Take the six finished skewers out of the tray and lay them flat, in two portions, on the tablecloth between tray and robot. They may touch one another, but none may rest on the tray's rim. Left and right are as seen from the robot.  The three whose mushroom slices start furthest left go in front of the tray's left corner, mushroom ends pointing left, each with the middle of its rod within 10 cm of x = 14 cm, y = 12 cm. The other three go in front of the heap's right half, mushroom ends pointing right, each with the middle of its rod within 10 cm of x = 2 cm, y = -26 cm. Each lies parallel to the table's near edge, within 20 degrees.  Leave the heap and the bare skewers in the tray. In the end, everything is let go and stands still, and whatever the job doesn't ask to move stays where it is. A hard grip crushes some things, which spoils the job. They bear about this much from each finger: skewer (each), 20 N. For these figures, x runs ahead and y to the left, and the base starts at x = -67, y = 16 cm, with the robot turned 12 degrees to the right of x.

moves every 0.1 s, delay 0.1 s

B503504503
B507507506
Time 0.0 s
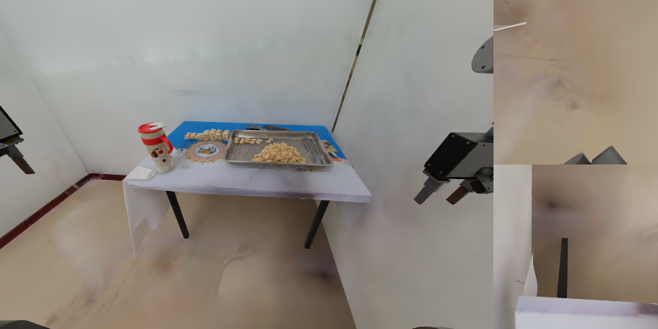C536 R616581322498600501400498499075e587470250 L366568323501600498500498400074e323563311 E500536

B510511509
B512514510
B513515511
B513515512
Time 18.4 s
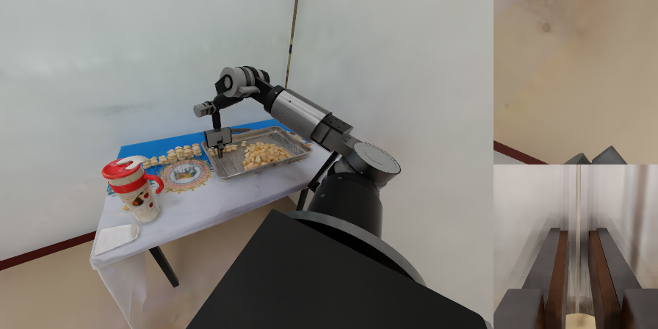C536 R461638463500600500409500458008e507525402 L353565177502600500582498443074e338560135 E445536

hold
R500500500
R500502500
hold
hold
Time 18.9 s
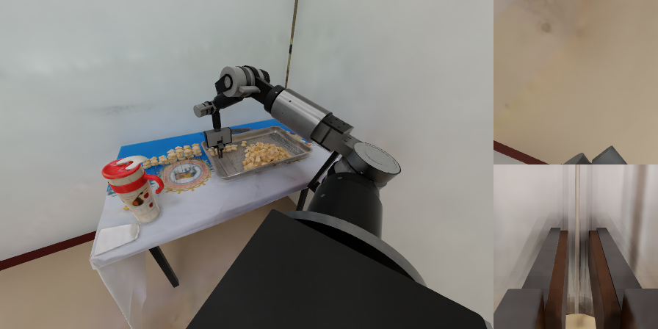C536 R461638462500600500409500458008e507525402 L353565177502600500582498443074e338560135 E445536

hold
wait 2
R500500500500500500495
R500500500500500500495
hold
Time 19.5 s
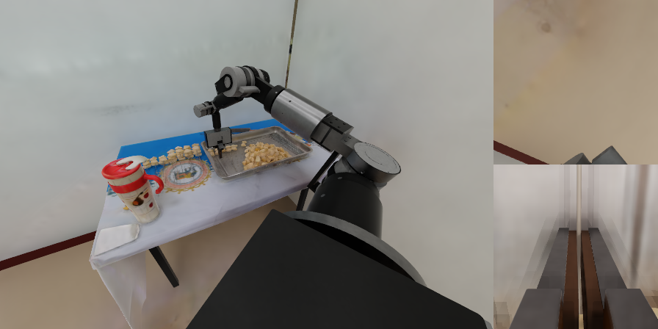C536 R461638462500600500409500458001e507525402 L353565177502600500582498443074e338560135 E445536

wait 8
R500493500
R500486500
R500477500
R500471500
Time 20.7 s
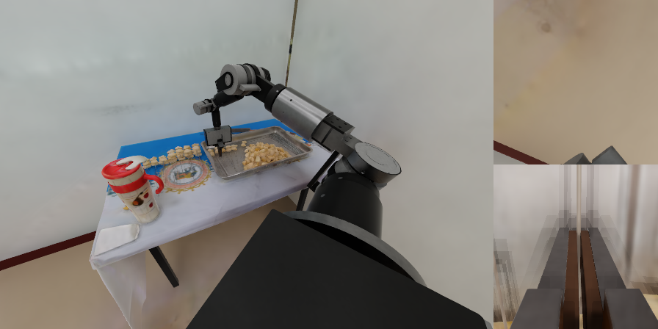C536 R461634462500600500409500458001e508523401 L353565177502600500582498443074e338560135 E445536

R499468501
R499467501
R500471492500495500500
R500476483500491500500
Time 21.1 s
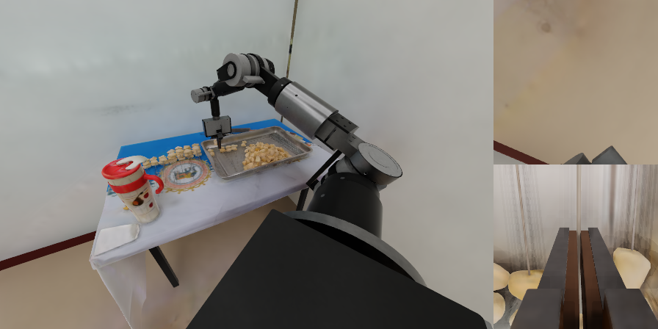C536 R461620461500600500410500457001e510516399 L353565177502600500582498443074e338560135 E445536

R500486489500495500500
R500496498
hold
hold
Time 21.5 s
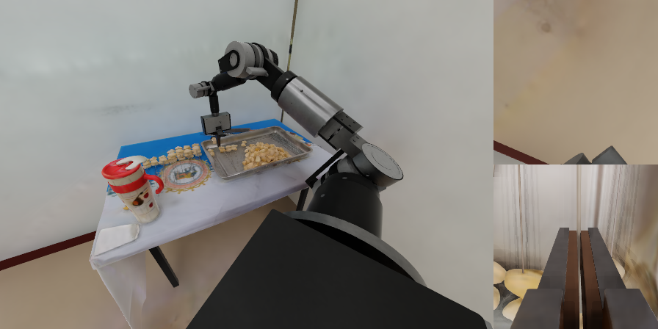C536 R461616458501600500413500452001e511511397 L353565177502600500582498443074e338560135 E445536

hold
R498500498500498501500e500497498
R495501490500493501500e500494495
R492501480500488500500e499491491
R488502472499483501500e498487487
R487503464499478502500e497484484
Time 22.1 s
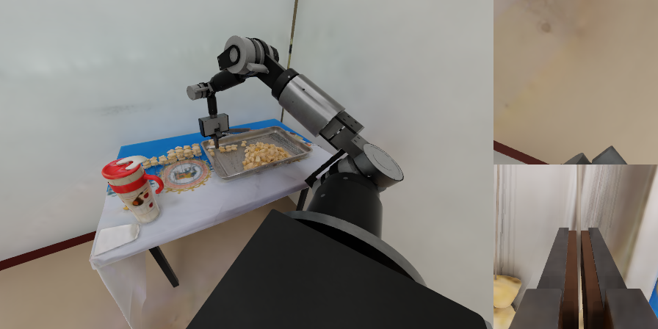C536 R458616452499600500421499439002e511508393 L353565177502600500582498443074e338560135 E445536

R488503457500475501500e498481480
R490503451500472501500e498480478
R492503448500470501500e499479475
R497503446500469501500e499479473
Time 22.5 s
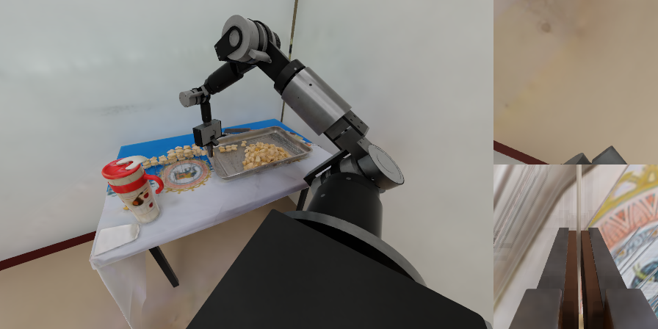C536 R454618432498600499452498412002e510500385 L353565177502600500582498443074e338560135 E445536

R502504446500469500500e500479472
R506504448501469500500e501480472
R510505450501470500500e502481472
R515505455501473499500e502483473
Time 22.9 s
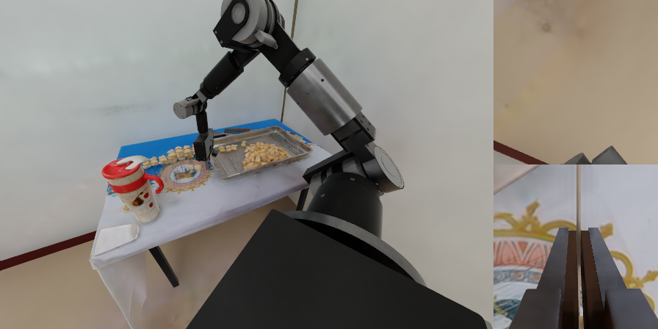C536 R455621408498600498500498400002e510491373 L353565177502600500582498443074e338560135 E445536

R516504461502475499500e503485475
R516503467502478499500e503487478
R515503475501482499500e502491482
R512502482500488499500e502494488
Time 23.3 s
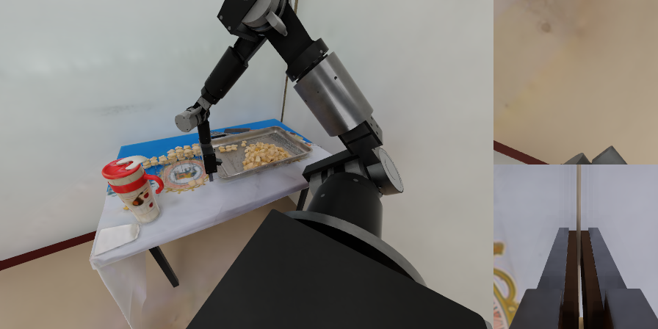C536 R462623392499600500536500407002e511485363 L353565177502600500582498443074e338560135 E445536

R506501490500494500500e501496493
R502500497e500499497
hold
hold
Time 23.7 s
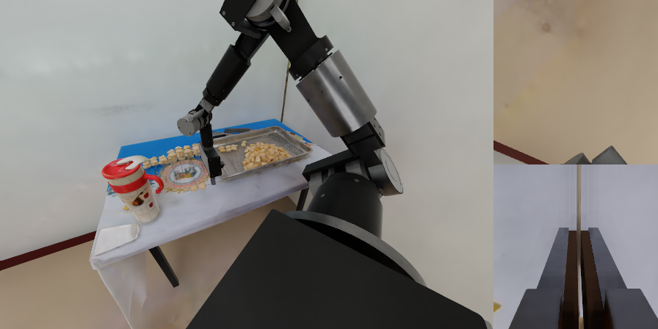C536 R464623388500600500544500410002e512484360 L353565177502600500582498443074e338560135 E445536

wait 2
R500516501e490508505
R500545501e475523515
R502548499e474526517
R503522498e488513508
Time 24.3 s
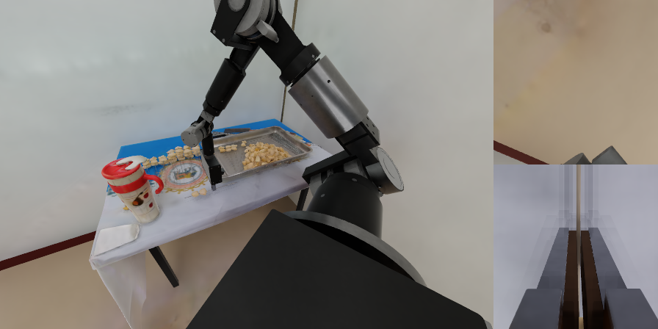C536 R463632389499600500544501410002e507488362 L353565177502600500582498443074e338560135 E445536

R501504499
hold
hold
hold
R500500500500500500517
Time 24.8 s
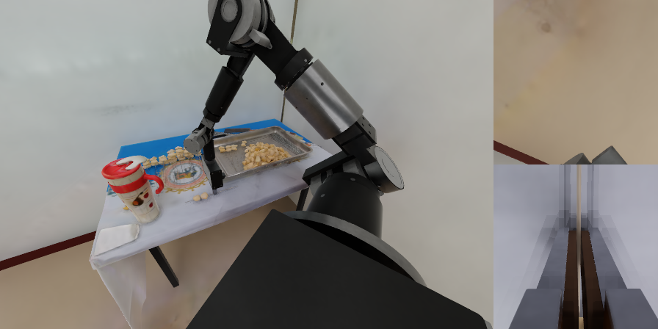C536 R464638388499600500544500410002e504492364 L353565177502600500582498443074e338560135 E445536

R500500500500500500517
R500500500500500499505
hold
hold
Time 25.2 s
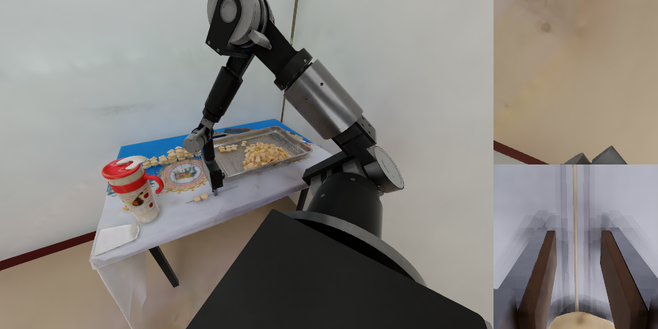C536 R464638388500600500544500410018e504491364 L353565177502600500582498443074e338560135 E445536

hold
R500490500
R500480500
R499470500
R499462500
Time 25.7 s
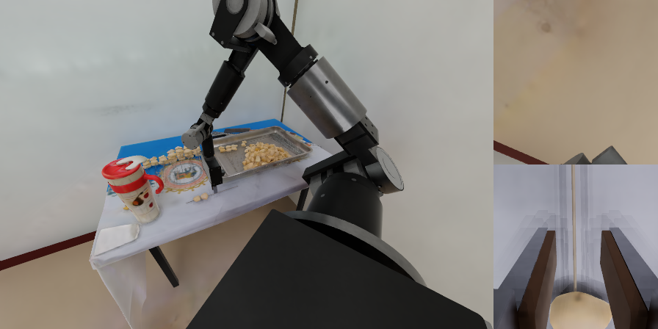C536 R464632388501600500544500410018e507489363 L353565177502600500582498443074e338560135 E445536

R497467509500504501500
R496475518500509501500
R498487512500506500500
R499497503
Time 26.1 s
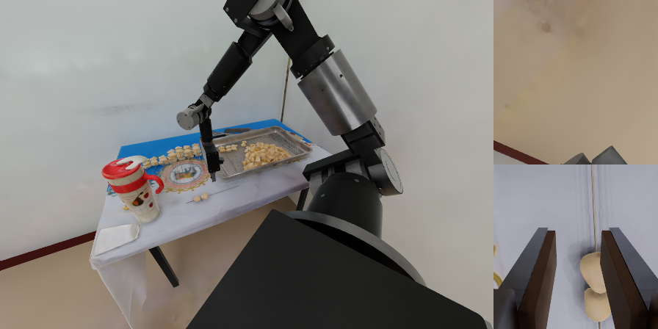C536 R464620392500600500538500407018e514484362 L353565177502600500582498443074e338560135 E445536

hold
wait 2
R497500502500502500500e499501501
R491500509500507501500e496505506
R484500518499513501500e494510514
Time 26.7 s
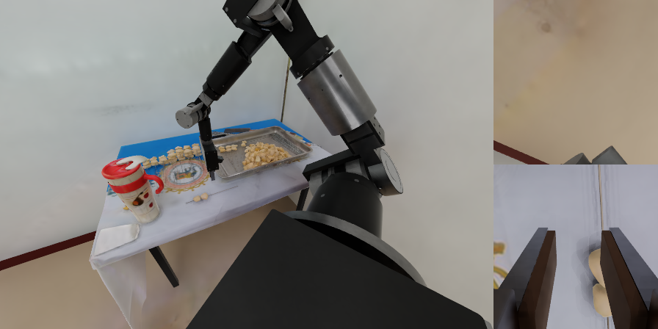C536 R462619394500600500534500406018e513485364 L353565177502600500582498443074e338560135 E445536

R479501527498519501500e491516521
R477502536498524501500e490520526
R477503543499528500500e489525529
R479504550499531500500e489529531
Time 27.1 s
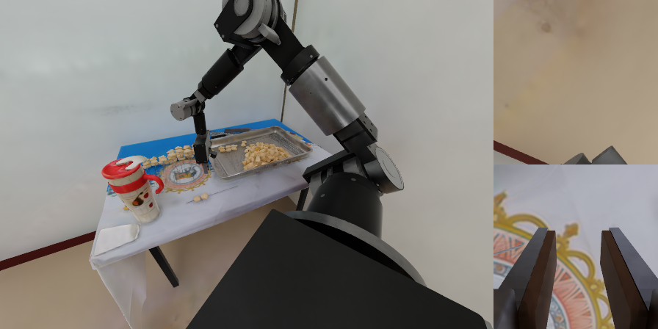C536 R453619407498600498501498400018e510492373 L353565177502600500582498443074e338560135 E445536

R483505555498533500500e490532532
R490507557499534499500e491534531
R496507558500534499500e493534529
R501507556500533499500e495534527
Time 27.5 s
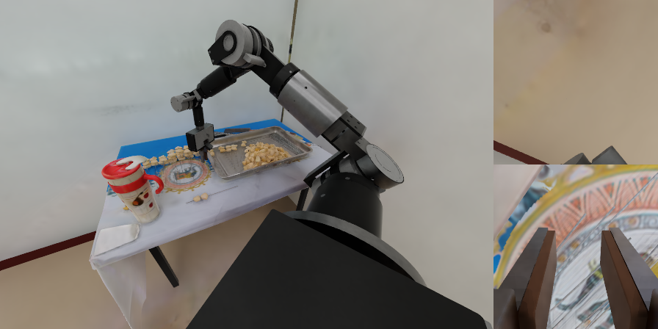C536 R446621432498600498450497413018e506506386 L353565177502600500582498443074e338560135 E445536

R507507552500530498500e496532524
R510507546501526498500e498529521
R510506536501522499500e500523516
R509504526501516499500e500517511
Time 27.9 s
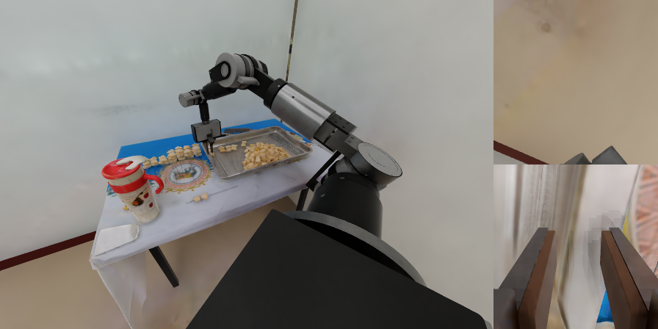C536 R449624454499600499417499444018e504518396 L353565177502600500582498443074e338560135 E445536

R506502515501509499500e500510506
R502501505500503500500e500504502
hold
hold
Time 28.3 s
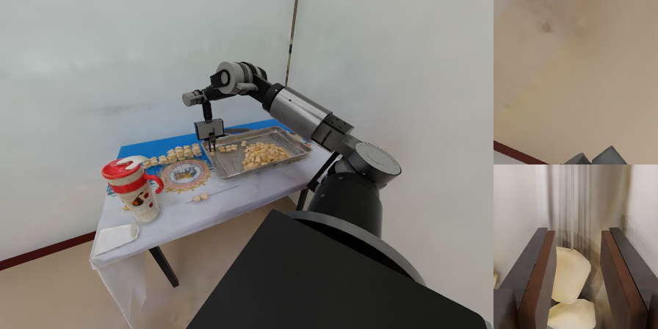C536 R451625459500600500411500454018e504522399 L353565177502600500582498443074e338560135 E445536

hold
hold
R502502500500501500491
R503504500500501500491
R502507500
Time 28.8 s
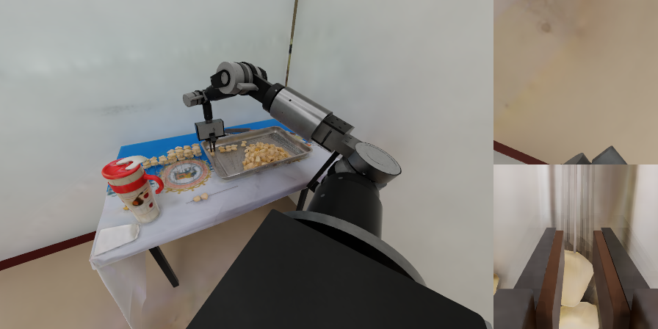C536 R452625459500600500411500454011e504522399 L353565177502600500582498443074e338560135 E445536

R501510500
R500510499
R500509500
R500508500
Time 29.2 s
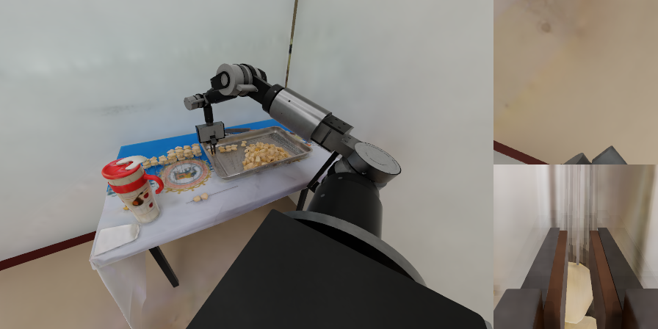C536 R452629459500600500411500455008e504524399 L353565177502600500582498443074e338560135 E445536

R500507500
R500507500
R500506500
R500505500
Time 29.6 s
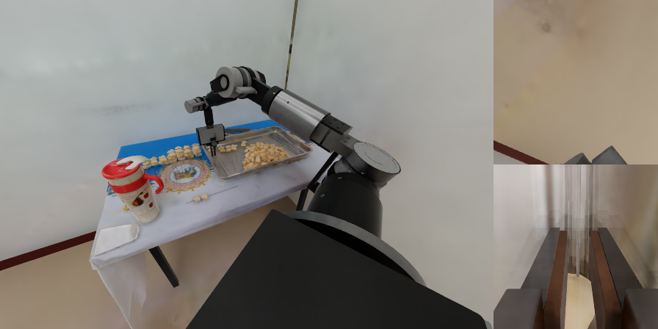C536 R452632459500600500411500455008e503525400 L353565177502600500582498443074e338560135 E445536

R500504500
R500504499
R500504499
R500503500
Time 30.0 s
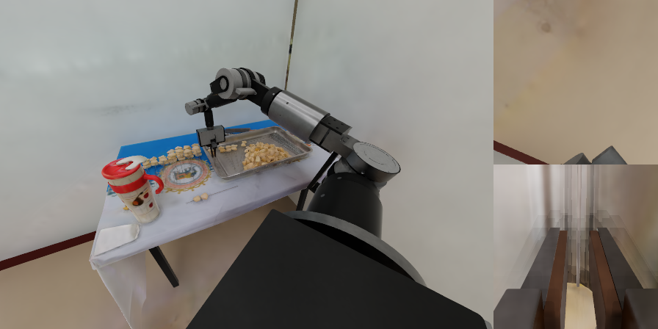C536 R452634459500600500411500455008e503526400 L353565177502600500582498443074e338560135 E445536

R500503500
R500503500
R500503500
R500502500
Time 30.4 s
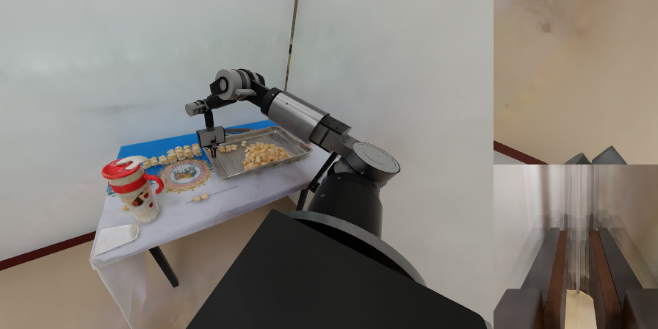C536 R452635459500600500411500455008e503527400 L353565177502600500582498443074e338560135 E445536

R500502500
R500502500
R500502500
R500502500
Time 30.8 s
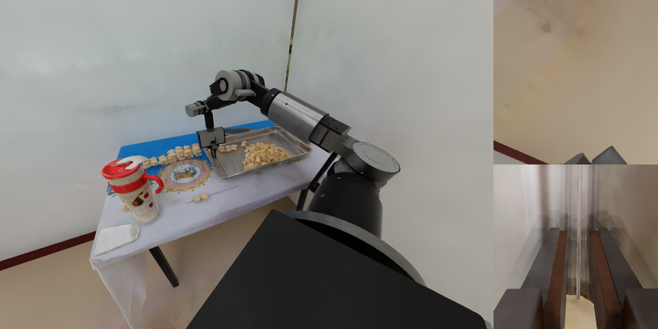C536 R452636459500600500411500455008e503527400 L353565177502600500582498443074e338560135 E445536

R500502500
R500502500
R500503500
R500503500
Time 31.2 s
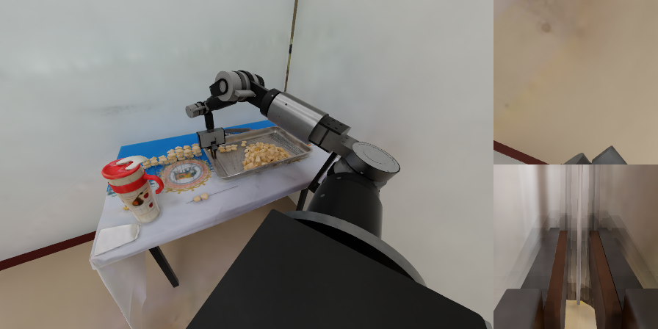C536 R452638459500600500411500455008e503528400 L353565177502600500582498443074e338560135 E445536

hold
hold
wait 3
R500500500500500500495
R500500500500500500495
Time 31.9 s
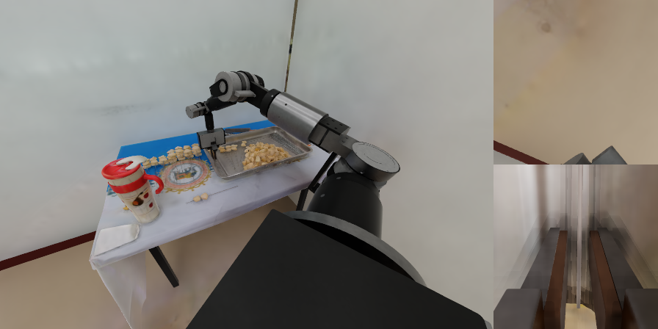C536 R452638459500600500411500455008e503528400 L353565177502600500582498443074e338560135 E445536

hold
hold
hold
hold
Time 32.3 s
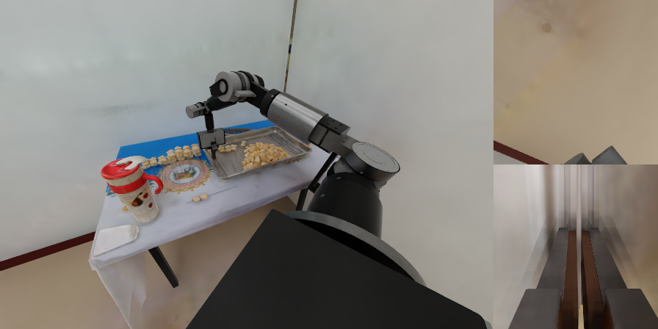C536 R452638459500600500411500455002e503528401 L353565177502600500582498443074e338560135 E445536

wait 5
R500494500
R500487500
R500477500
R500471500
R499468500
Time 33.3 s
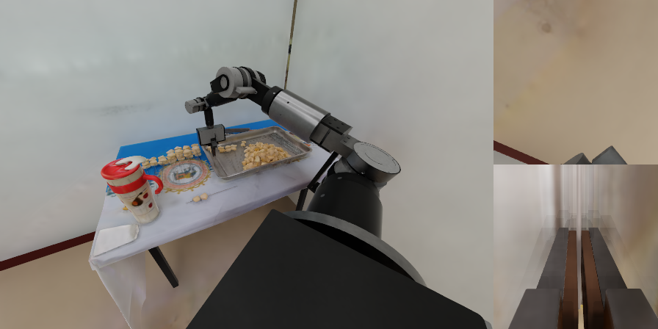C536 R452631459500600500411500455002e504525400 L353565177502600500582498443074e338560135 E445536

R499467500
R501471492500496500500
R503476483500491500500
R501486489500494500500
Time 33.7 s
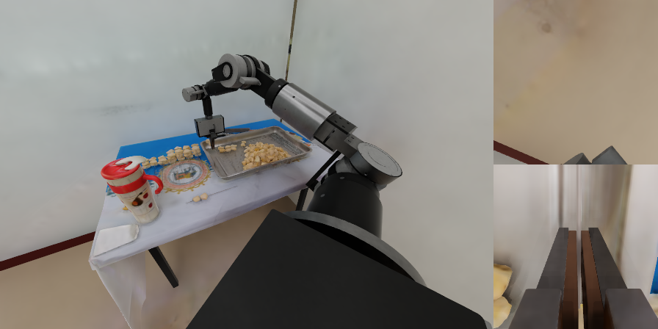C536 R453619457500600500412500452002e506518397 L353565177502600500582498443074e338560135 E445536

R499496498
hold
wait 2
R499500496500498500500e501496498
R495502486500493501500e500492494
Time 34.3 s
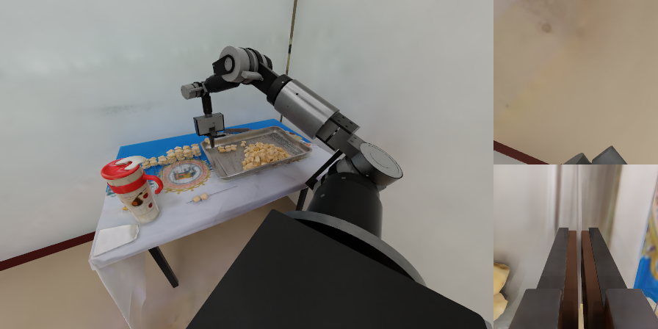C536 R453616454500600500415500447002e507514395 L353565177502600500582498443074e338560135 E445536

R490503474500486502500e499486488
R489504461499479501500e499482483
R489506450499474501500e499478479
R492507442500470502500e500474474
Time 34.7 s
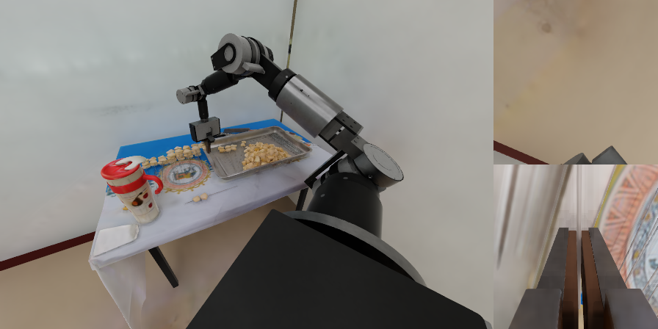C536 R449618440498600499432498427002e507507389 L353565177502600500582498443074e338560135 E445536

R498507436500468502500e502472471
R505507433500466501500e503473469
R512507434501465500500e503473467
R520507437501466500500e505474466
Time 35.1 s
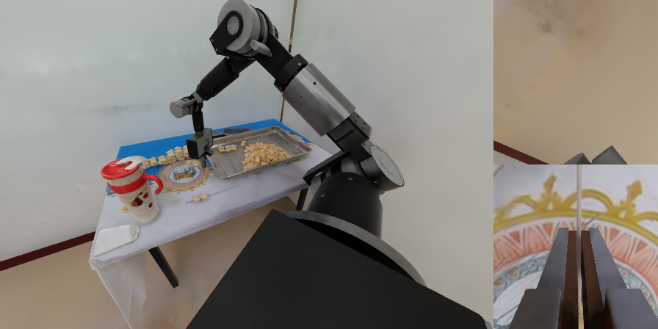C536 R448622416497600498472497404002e508497378 L353565177502600500582498443074e338560135 E445536

R526507442501468499500e506476467
R530507450502471499500e507479468
R531506458502475499500e507482471
R529504468501480499500e506486476
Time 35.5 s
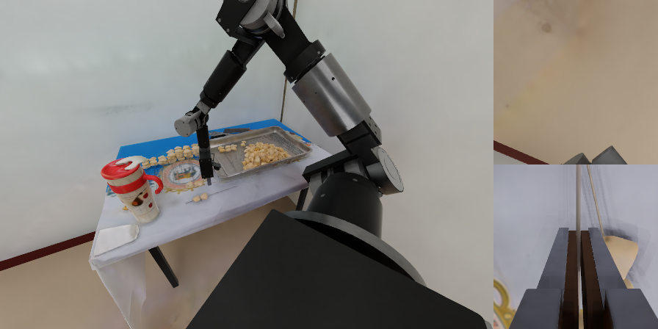C536 R459625390498600499522499402002e510487364 L353565177502600500582498443074e338560135 E445536

R522503478501485499500e505490482
R513502488501491499500e503495490
R505500496e501498497
hold
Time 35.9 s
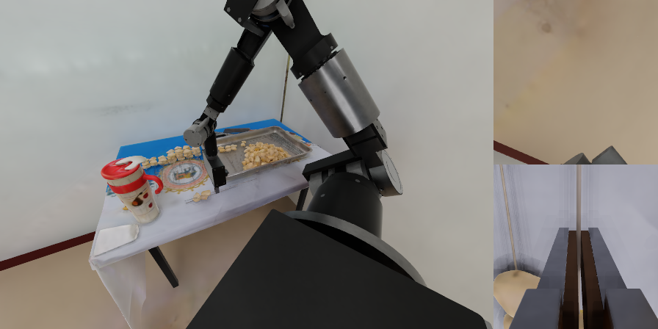C536 R469627379500600500545500411002e511483356 L353565177502600500582498443074e338560135 E445536

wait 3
R500512501e492506503
R500533501e479518511
R501536499e478520513
R502518498e490510507
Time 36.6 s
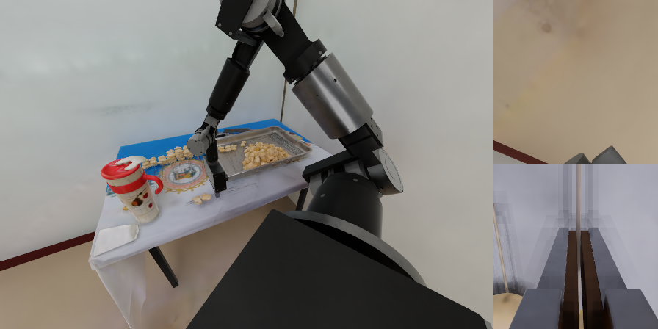C536 R469635380499600500545500411002e507486358 L353565177502600500582498443074e338560135 E445536

R501503499
hold
hold
hold
R500500500500501500517
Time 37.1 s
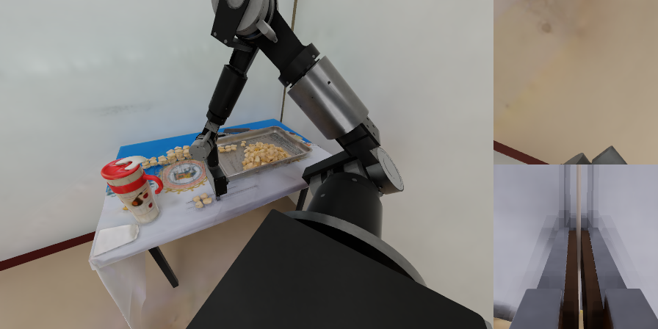C536 R469638379500600500545500411002e505489360 L353565177502600500582498443074e338560135 E445536

R500500500500501500517
R500500500500500500505
hold
hold
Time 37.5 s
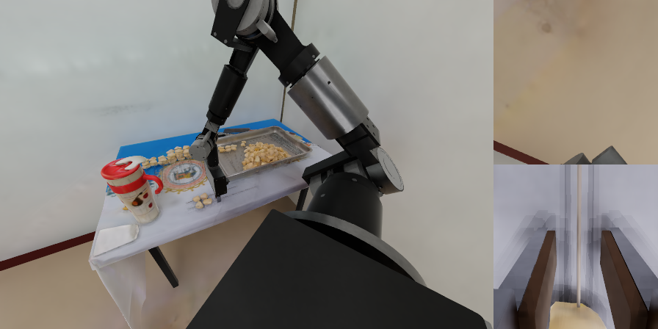C536 R469638379500600500545500411018e506488360 L353565177502600500582498443074e338560135 E445536

hold
R500490500
R500480500
R499470500
R499462500
R498461510500505501500
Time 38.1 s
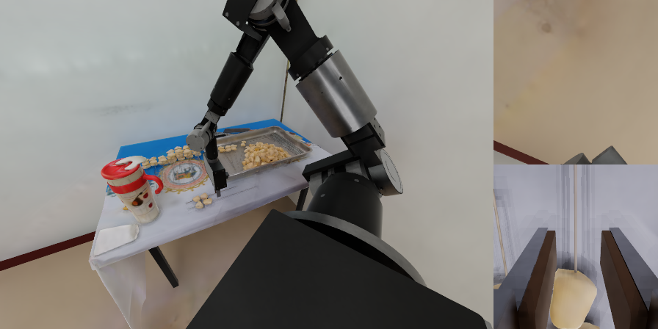C536 R469628379501600500545500410018e512483358 L353565177502600500582498443074e338560135 E445536

R498463519500509501500
R498463526500513500500
R497463532501517500500
R498480519501510501500
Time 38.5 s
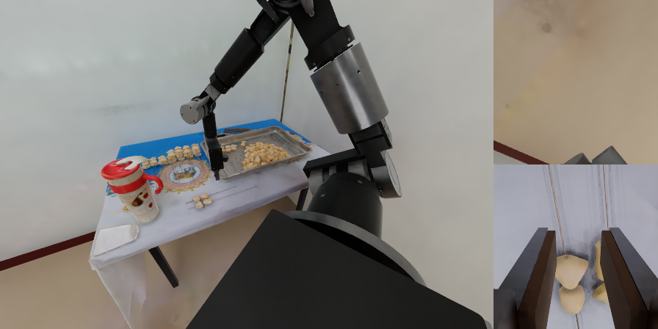C536 R469611388501600500529500404018e522478359 L353565177502600500582498443074e338560135 E445536

R499496504e505499505
Re503500505
hold
hold
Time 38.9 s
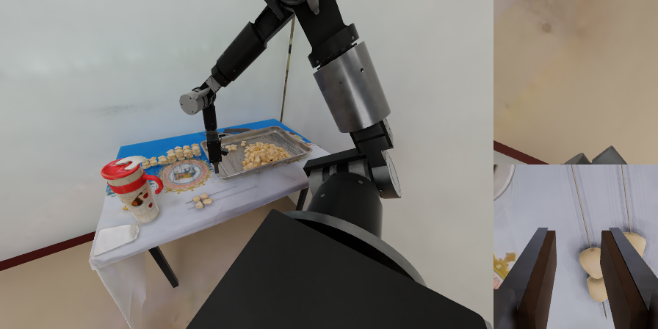C536 R469608391500600500524500403018e524477360 L353565177502600500582498443074e338560135 E445536

hold
R498501503499502500500e499502504
R491502511499506501500e496506512
R483503521498512501500e492512520
R477506531497518501500e487518528
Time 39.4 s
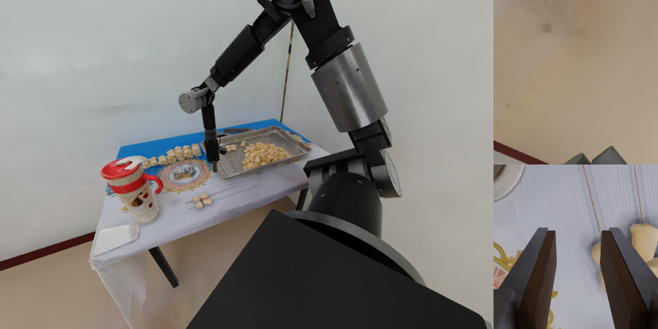C536 R466609395499600499517499401018e523480364 L353565177502600500582498443074e338560135 E445536

R475510542497523502500e485525534
R478514552497526501500e485530538
R482518561497529500500e484536541
R489521567498531500500e486540541
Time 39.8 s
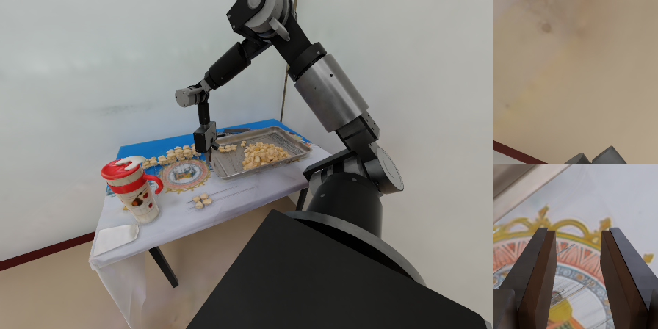C536 R455613415496600496479495402018e516491378 L353565177502600500582498443074e338560135 E445536

R497525571499532499500e489543540
R506527571499532498500e491545538
R515527568500531497500e494545534
R520525563501528497500e497542530
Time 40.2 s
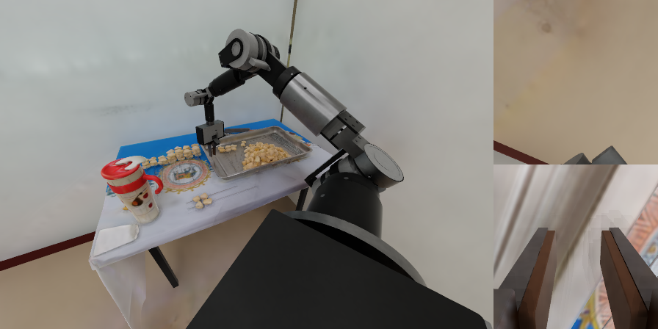C536 R454622443496600496439494421018e512508394 L353565177502600500582498443074e338560135 E445536

R522522555502524497500e500538525
R523519544502520497500e501531519
R519514531501515498500e501523513
R512508518501508499500e501513508
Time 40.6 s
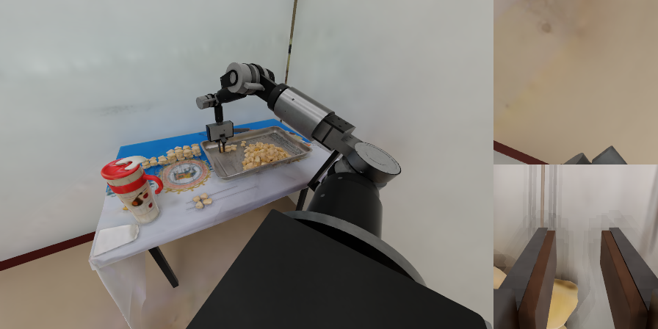C536 R464632469499600499412499452018e511525405 L353565177502600500582498443074e338560135 E445536

R504503507e501504503
hold
hold
hold
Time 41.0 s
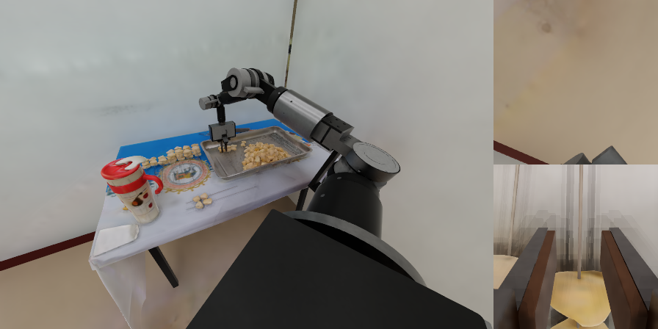C536 R466633472500600500410500456018e511527407 L353565177502600500582498443074e338560135 E445536

hold
R500502499500501500491
R500504499500500500491
R500503499
R500502499
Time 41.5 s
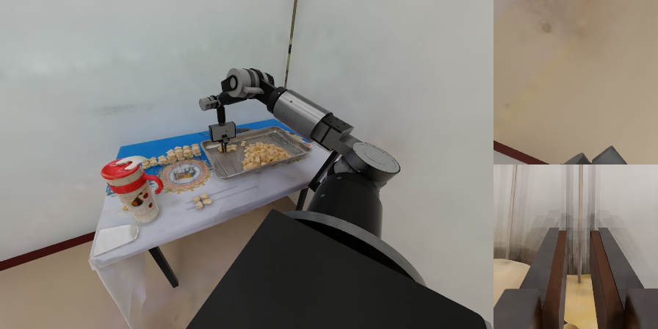C536 R466634471500600500410500456009e511528407 L353565177502600500582498443074e338560135 E445536

R500503500
R500504500
R500503500
R500502500
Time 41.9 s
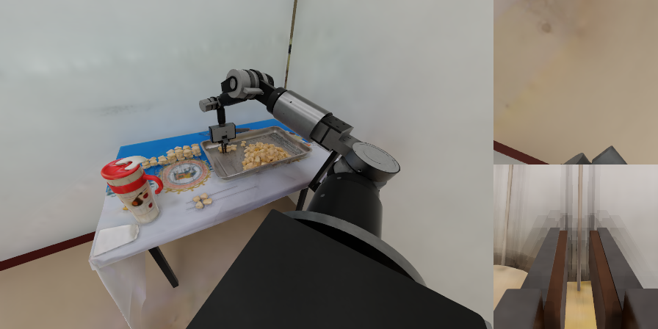C536 R466635471500600500410500456008e511528407 L353565177502600500582498443074e338560135 E445536

R500502500
R500502500
R500503500
R500503500
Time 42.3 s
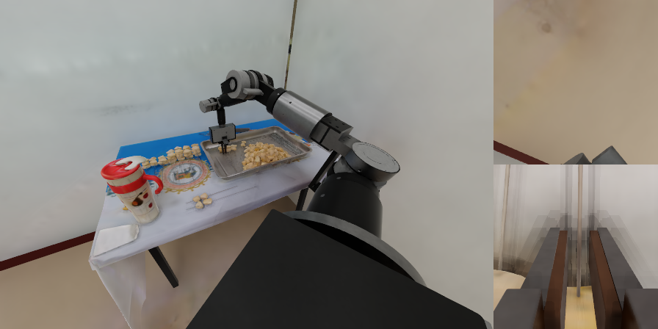C536 R466636471500600500410500456008e511529407 L353565177502600500582498443074e338560135 E445536

R500502500
R500502500
R500502500
R500502500
